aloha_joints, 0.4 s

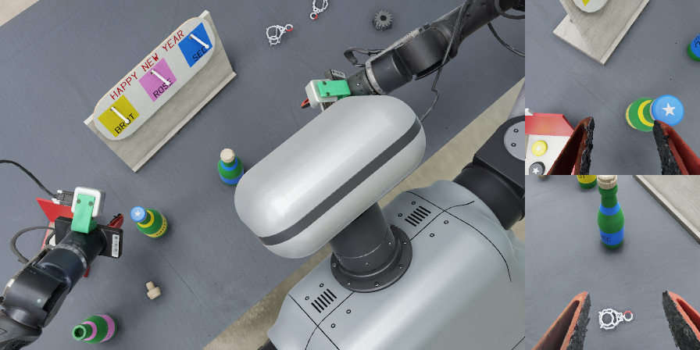R joints 21 107 -24 -41 -44 29, 276 -161 198, 29 66 -69, 90 -44 -4, 47. L joints -33 107 -40 22 51 -20, 370 244 202, 38 -47 -80, -78 -62 -1, 40. Camera 90 121 1064, 18 -15 -97, -64 -76 0
[-0.574, 1.861, -0.700, 0.388, 0.885, -0.354, 0.47, 0.364, 1.863, -0.424, -0.717, -0.768, 0.508, 0.56]

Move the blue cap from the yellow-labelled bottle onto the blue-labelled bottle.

[-0.718, 2.056, -0.725, 0.121, 1.182, -0.206, 0.48, 0.255, 1.459, -0.410, -0.645, -0.561, 0.286, 0.57]
